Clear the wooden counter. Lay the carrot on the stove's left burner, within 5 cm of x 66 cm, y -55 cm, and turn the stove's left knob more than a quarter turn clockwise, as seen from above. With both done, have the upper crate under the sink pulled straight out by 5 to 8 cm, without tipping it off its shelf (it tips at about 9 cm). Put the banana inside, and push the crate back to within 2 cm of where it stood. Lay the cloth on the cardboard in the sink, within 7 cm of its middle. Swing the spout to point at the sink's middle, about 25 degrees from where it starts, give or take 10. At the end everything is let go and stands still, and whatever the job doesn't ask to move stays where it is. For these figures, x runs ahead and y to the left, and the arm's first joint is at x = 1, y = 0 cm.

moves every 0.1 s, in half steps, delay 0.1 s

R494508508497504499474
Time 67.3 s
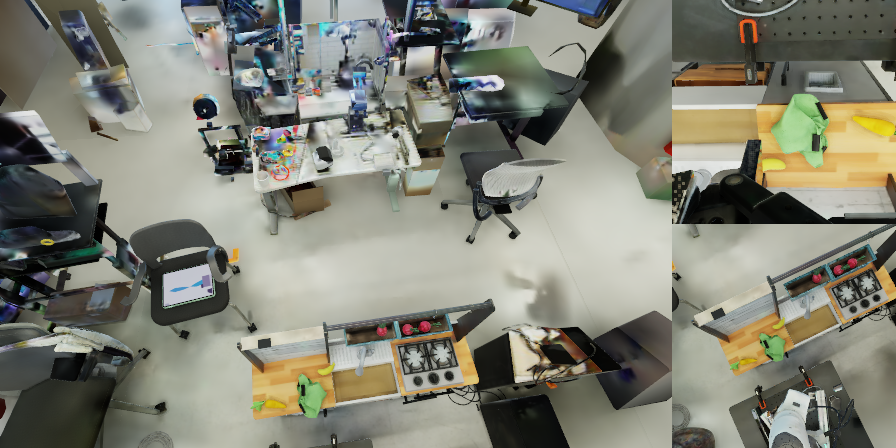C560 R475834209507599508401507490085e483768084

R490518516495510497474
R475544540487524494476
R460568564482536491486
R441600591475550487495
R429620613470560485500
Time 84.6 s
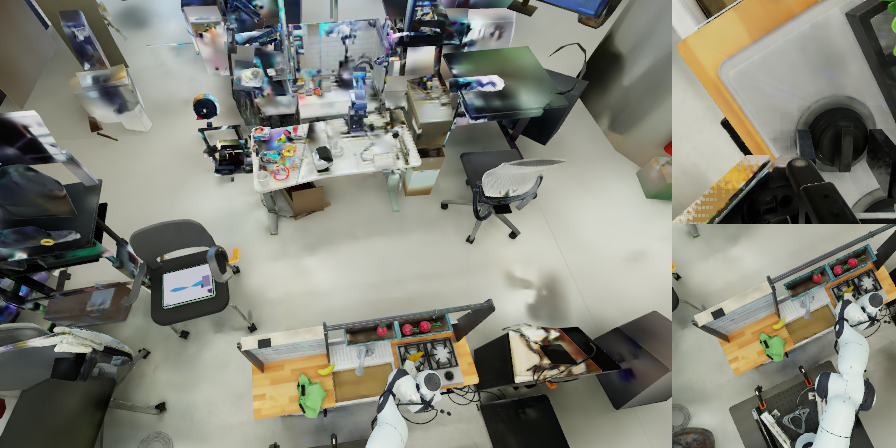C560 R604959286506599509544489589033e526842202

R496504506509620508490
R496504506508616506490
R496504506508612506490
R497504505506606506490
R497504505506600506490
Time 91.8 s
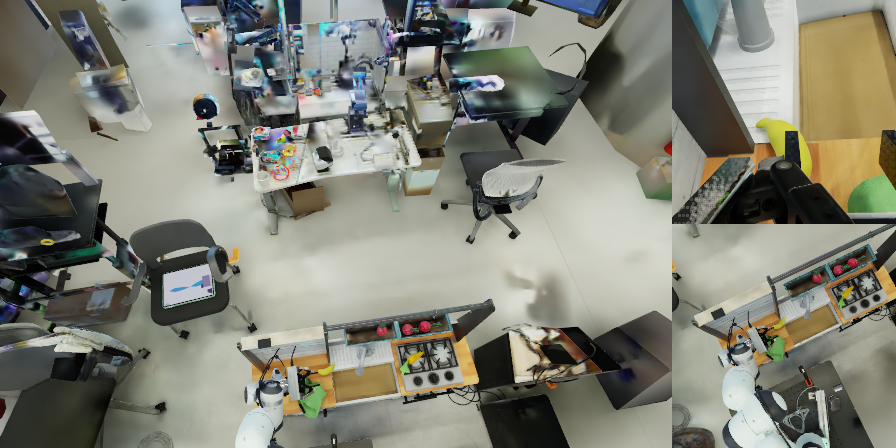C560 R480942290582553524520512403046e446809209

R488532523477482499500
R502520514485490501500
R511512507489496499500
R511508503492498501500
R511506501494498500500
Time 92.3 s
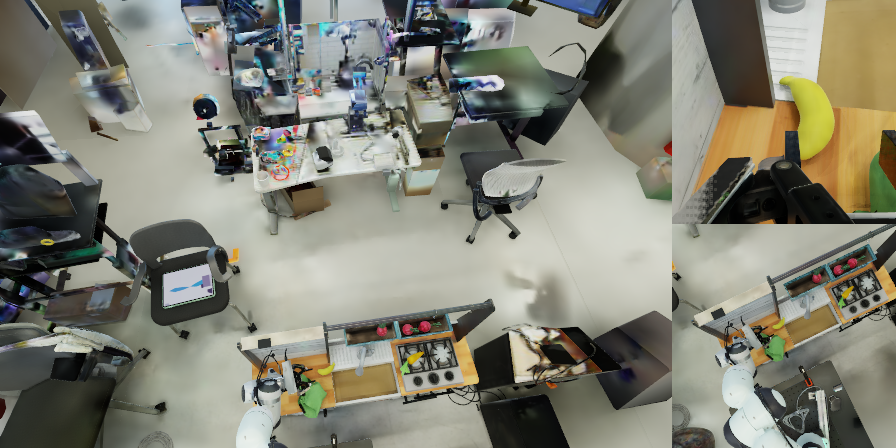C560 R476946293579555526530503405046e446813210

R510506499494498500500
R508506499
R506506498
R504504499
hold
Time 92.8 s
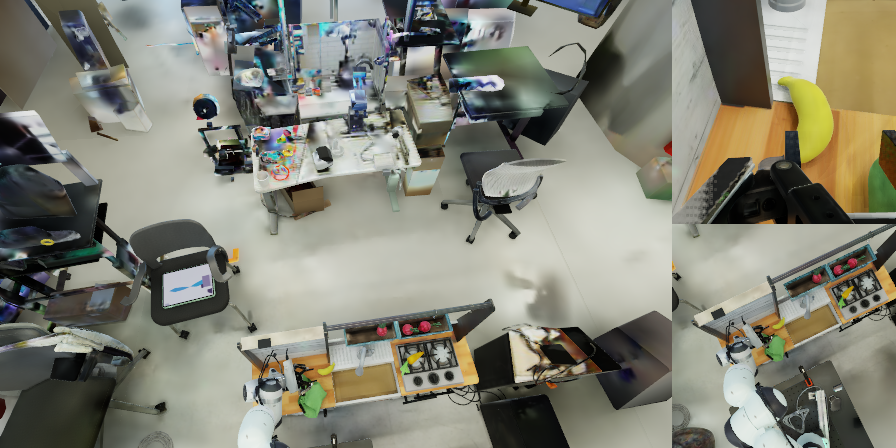C560 R477947293579556525531500405046e446813211

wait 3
R505504503501502502500
R511512507
R528528514498506507500
R542542520497510509500
R550552524497512509500
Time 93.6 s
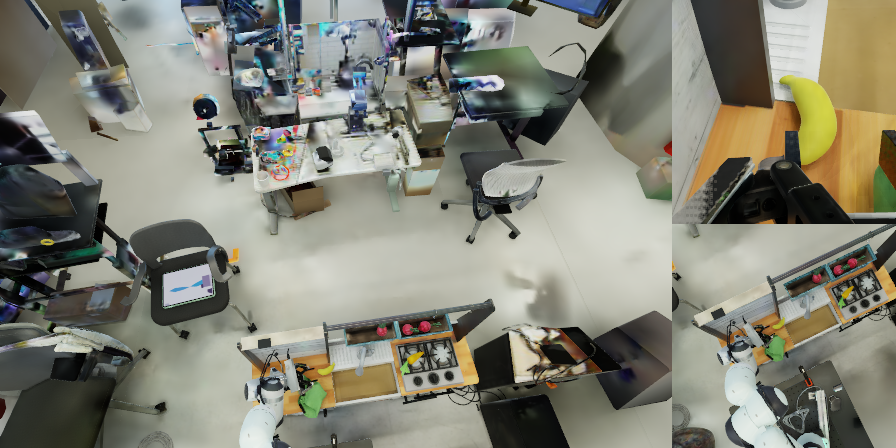C560 R479949294578557525530500405046e448815211

R548558524497512509500
R536558520498508507500
R523556513497506505500
R513548508
R506540506
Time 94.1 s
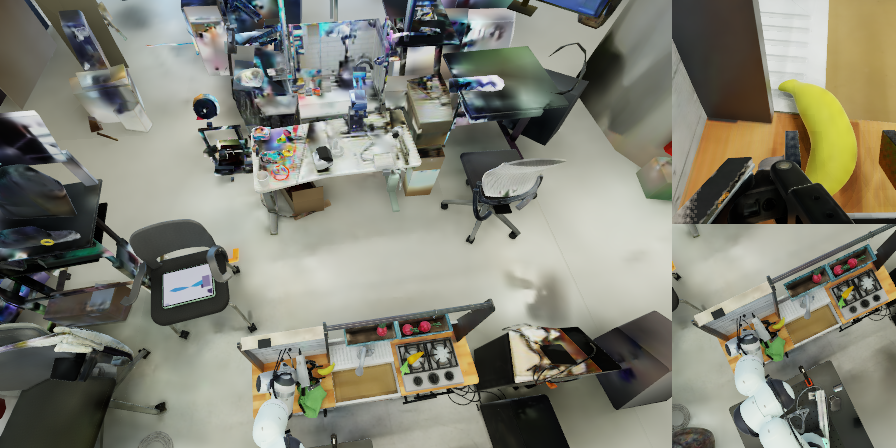C560 R488958298577561520526500403046e454823215

R502526506
R499516504
R497508503
R498502501
hold
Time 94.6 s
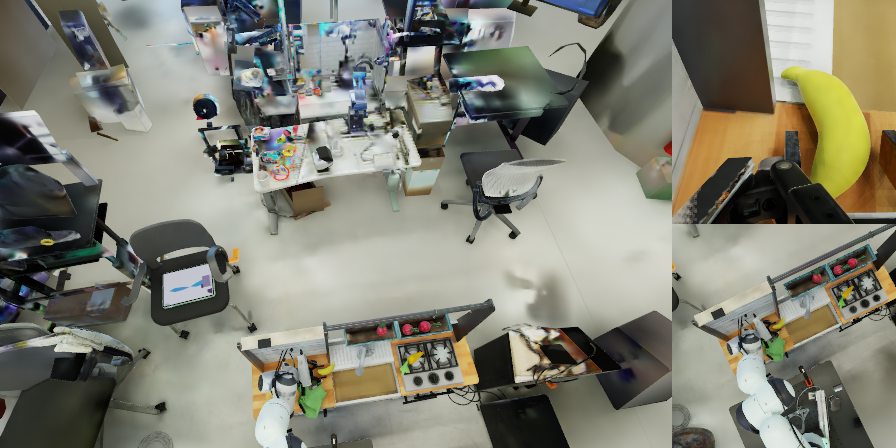C560 R488962299577561520525500403046e455827215

hold
hold
hold
hold
hold
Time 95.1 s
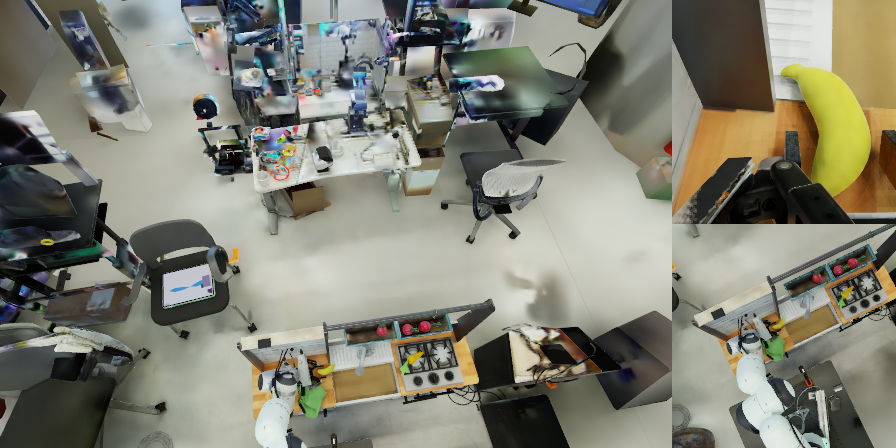C560 R488962299577561519524499403046e455827215

hold
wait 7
R500500500500500500460
R500500500500500500460
R500500500500500500460
R500500500500500500465
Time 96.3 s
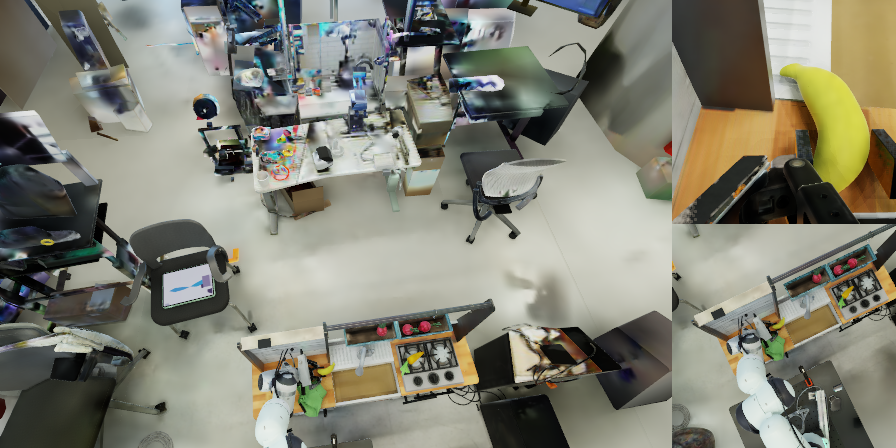C560 R488962298577562519524499403032e455827215

R500500500500500500471
R500500500500500500472
R500500500500500500472
R500500500500500500472
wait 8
R502488506
R503476510499498498490
R501458504
R499440498502498499490
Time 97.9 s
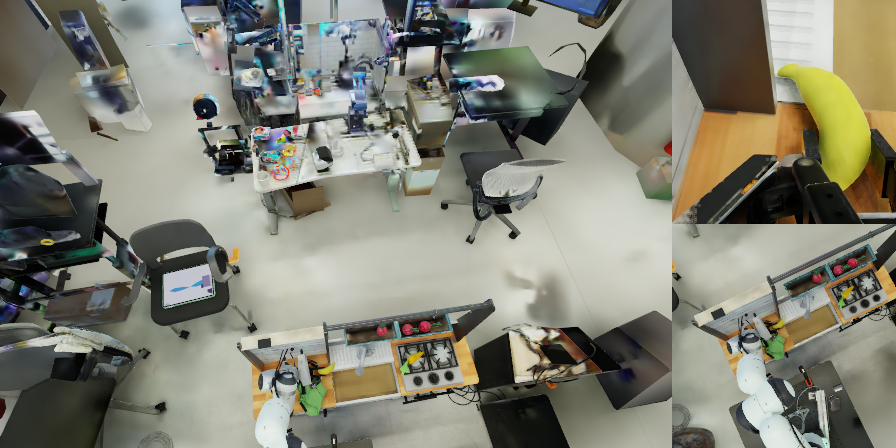C560 R488961299577561519525499403028e455826215

R497418484505500503490
R496398468508500506490
R489376434516504516490
R487358401522508522490
R481334370528514533490
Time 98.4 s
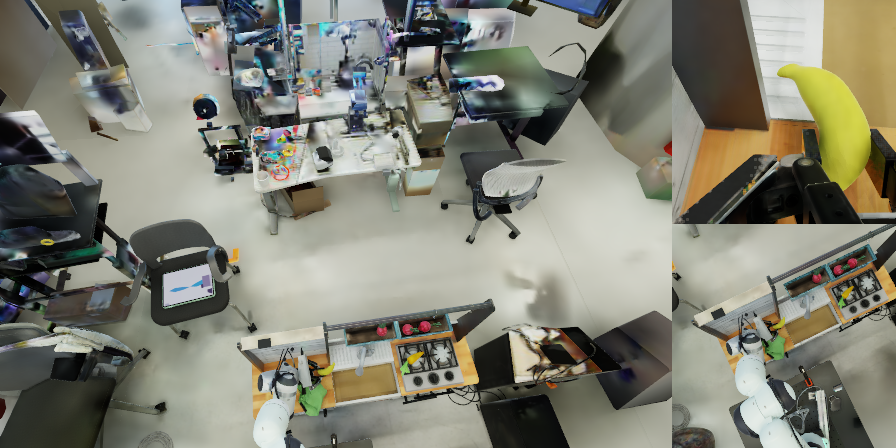C560 R488953297575564520524503403028e455816213

R478330335525520544490
R477334306521524552490
R476340289517526558490
R472346282511528561490
R469350281506530565490
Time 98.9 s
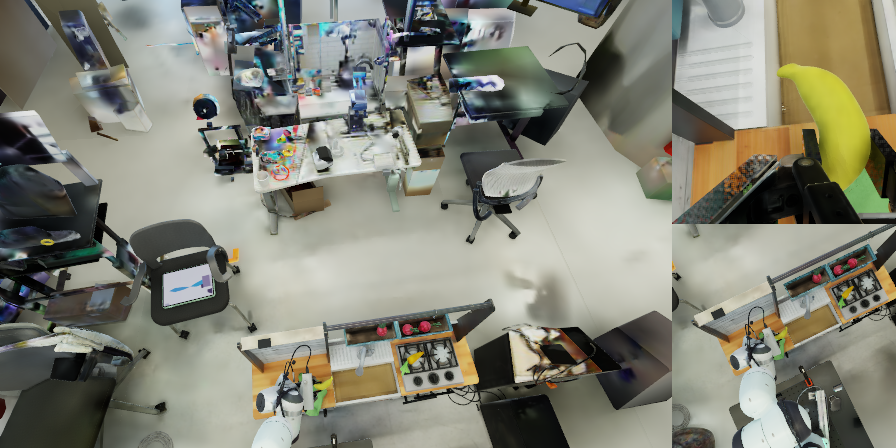C560 R484928277558578522508521403028e460781199

R472358297503530566490
R471366312498528566490
R475384346498522559490
R481402376498518553490
R486426406500512546490
